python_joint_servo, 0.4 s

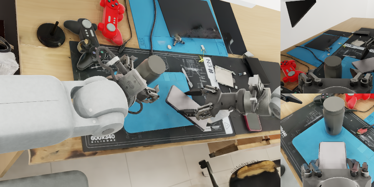R joints 40 -10 -95 105 43 -23 -45, 374 -380 73, 30 43 -85, 79 -62 -3, 77. L joints 3 -64 62 -109 -66 21 -31, 430 -207 155, 51 -75 -43, -84 -55 -3, 88. Camera 143 207 716, 32 -53 -78, -19 -85 50
right.servo_j([0.694, -0.183, -1.652, 1.826, 0.753, -0.403, -0.784])
right.gripper.move(0.077)
left.servo_j([0.053, -1.117, 1.084, -1.902, -1.151, 0.371, -0.537])
left.gripper.move(0.088)

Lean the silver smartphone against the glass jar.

right.servo_j([0.738, -0.253, -1.600, 1.851, 0.964, -0.584, -0.853])
right.gripper.move(0.035)
left.servo_j([0.041, -1.060, 1.223, -2.010, -0.827, 0.267, -0.568])
left.gripper.move(0.089)
